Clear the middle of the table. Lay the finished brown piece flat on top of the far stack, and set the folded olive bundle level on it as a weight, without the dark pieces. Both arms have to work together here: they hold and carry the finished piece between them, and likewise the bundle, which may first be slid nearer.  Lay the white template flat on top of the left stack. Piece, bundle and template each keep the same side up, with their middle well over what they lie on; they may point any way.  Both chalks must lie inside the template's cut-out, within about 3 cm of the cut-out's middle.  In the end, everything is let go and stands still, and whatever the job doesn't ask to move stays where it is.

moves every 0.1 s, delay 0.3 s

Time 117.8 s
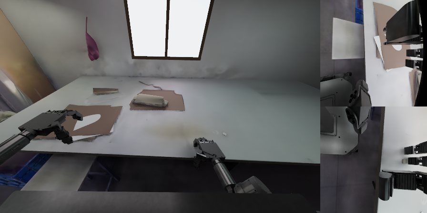C538 R562660323482598496449488415124e616633225 L382611334517599502460505592123e329539252 E500537

R500501477e492494466
R500502477e489492463
R500501486
R500501496
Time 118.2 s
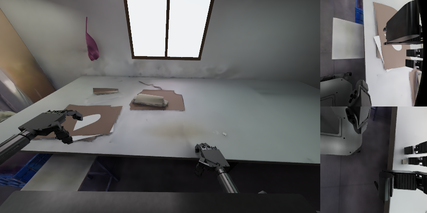C538 R562660313482598496449488415124e615632214 L382611334517599502460505592123e329539252 E500537

hold
hold
hold
R500501497
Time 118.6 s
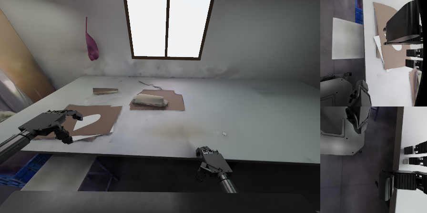C538 R562660308482598496449487415124e613630205 L382611334517599502460505592123e329539252 E500537

R500501495
R500501494e491496485
R500501493e489495483
R499501501
R500500511
R500500514
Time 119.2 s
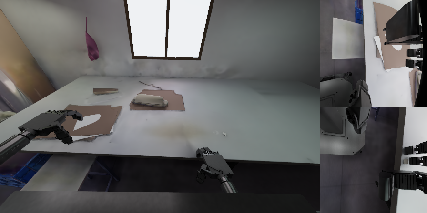C538 R562660306482598496449488415124e611629202 L382611334517599502460505592123e329539252 E500537

R499501513e493505510
R500491510e492504506
R500480508501500501500
R504485511508494502485
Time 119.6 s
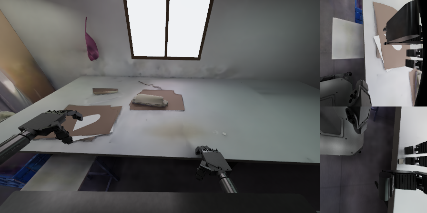C538 R562659311481598497449488415121e610630205 L382611334517599502460505592123e329539252 E500537

R509494513514489502485
R513501514517486500484
R514504515518485500482
R515505515519484500484
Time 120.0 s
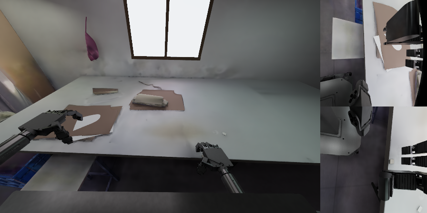C538 R563654315479598503454492412105e613629206 L382611334517599502460505592123e329539252 E500537

R515506515519484499483
R515507517522481498484e576483561
R515503519527478499483e571480576
R510498512520484498500e542486552
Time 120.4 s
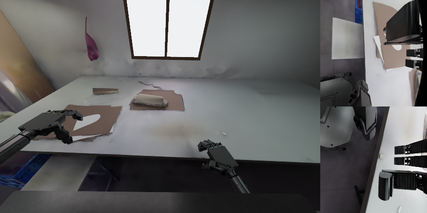C538 R568655320473594520469511406066e623625202 L382611334517599502460505592123e329539252 E500537

R505496504509493497500e515493519
hold
hold
hold
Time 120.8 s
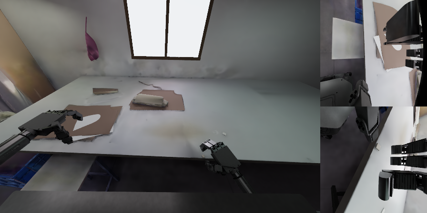C538 R573657326468587538489536407047e644619223 L382611334517599502460505592123e329539252 E500537

R498508501506500502500
R498515502512500505500
R497517502514500505500
R497517504514500504500
R498508503508500502500e484510520
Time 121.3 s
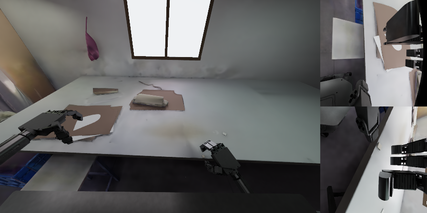C538 R574659326467585541489540409047e644620224 L382611334517599502460505592123e329539252 E500537

Re499501509
hold
hold
hold
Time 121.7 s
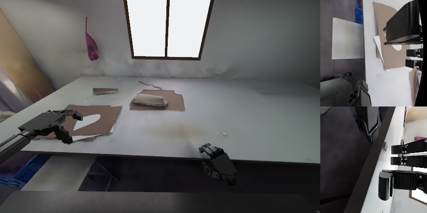C538 R572665327462575555487554417047e633627233 L382611334517599502460505592123e329540252 E500537

hold
hold
R502504499
R504507499
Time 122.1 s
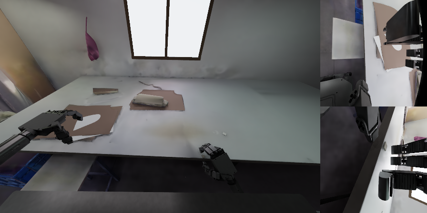C538 R572665327462574555487555417047e634627233 L382611334517599502460505592123e329540252 E500537

R505508499
R505508499
R503503500500500500496e503499510
Re505498509
R500499500500500501491
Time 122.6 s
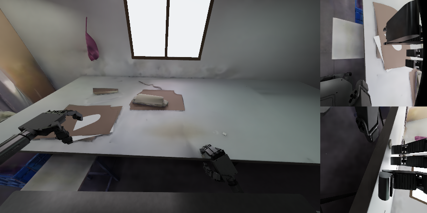C538 R574667326462575555487554417047e633627234 L382611334517599502460505592123e329540252 E500537

R500499500500500500493
R500499500500500500495
R500499500500500500493
R500498500
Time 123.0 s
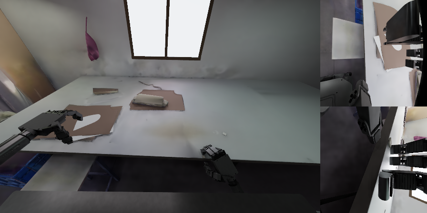C538 R575667327462574556486555418036e634627236 L382611334517599502460505592123e329540252 E500537

R500498500
hold
hold
hold
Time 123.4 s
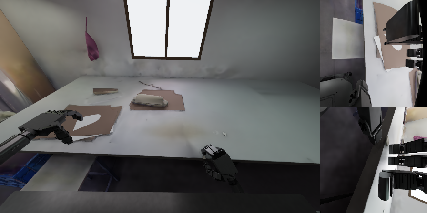C538 R574666327462574556486555418029e635626236 L382611334517599502460505592123e329540252 E500537

hold
R499498500
R498495500
R499497500
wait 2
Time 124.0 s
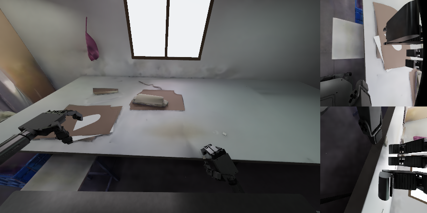C538 R574665327462574556486555418029e635626236 L382611334517599502460505592123e329540252 E500537

hold
R500500500500500500493
R500501500500500500493
R500501500500500500495
R499501500500500500493
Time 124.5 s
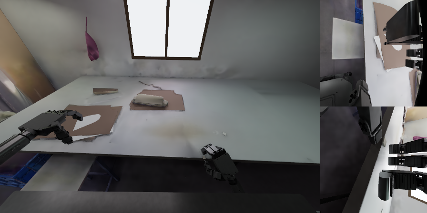C538 R574664327462574556486555418025e636626236 L382611334517599502460505592123e329540252 E500537

hold
hold
hold
hold
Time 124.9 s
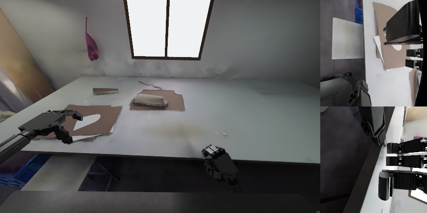C538 R574665327462574556486555418014e636626236 L382611334517599502460505592123e329540252 E500537

hold
R500500500500500500493
R500500500500500500493
hold
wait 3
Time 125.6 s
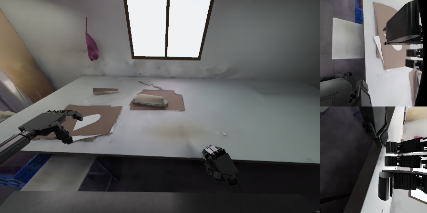C538 R574665327462574556486555418004e636626236 L382611334517599502460505592123e329540252 E500537

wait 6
R500501500500500500509
R501501500500500500509
hold
hold
hold
hold
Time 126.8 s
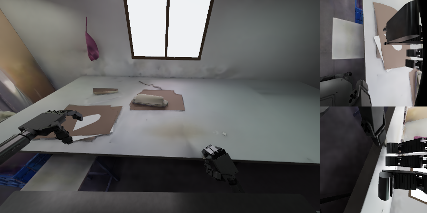C538 R574665327462574556486555418012e636626236 L382611334517599502460505592123e329540252 E500537

R500500500500500500510
R500500500500500500510
hold
hold
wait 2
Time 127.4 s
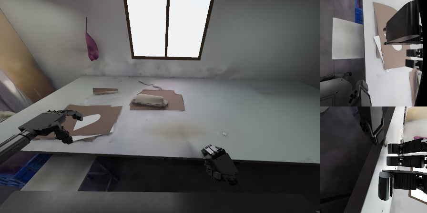C538 R574665327462574555486555418021e636626236 L382611334517599502460505592123e329540252 E500537

R500501500500500500509
R500500500500500500509
hold
hold
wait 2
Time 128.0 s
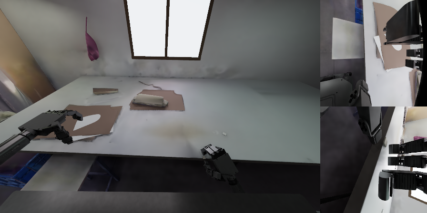C538 R574665327462574556486555418029e636626236 L382611334517599502460505592123e329540252 E500537

R498501501
R497501502
R497501503
R497501503
R498501502
hold
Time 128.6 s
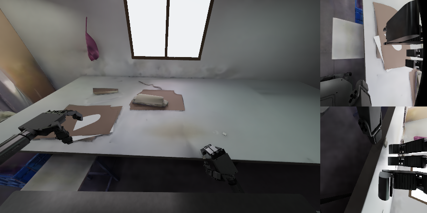C538 R573665327462574555486555417029e635626236 L382611334517599502460505592123e329540252 E500537

hold
hold
R500500500
R500499500
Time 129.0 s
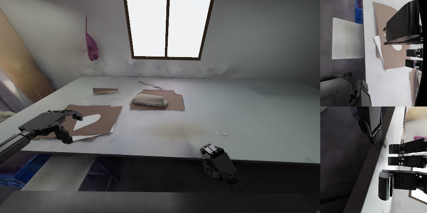C538 R573666328462574556486555417029e634626237 L382611334517599502460505592123e329540252 E500537

R500500500500500500491
R500500500500500500491
hold
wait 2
R500500500500500500495
